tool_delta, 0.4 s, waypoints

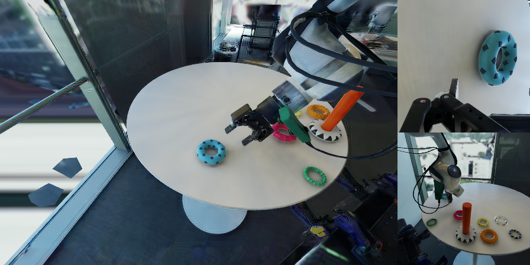R 118 404 360, -68 72 -13, -72 -69 -4, 88. Camera 462, 0 72 69, 100 0 0

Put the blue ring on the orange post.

R508511505499498492501
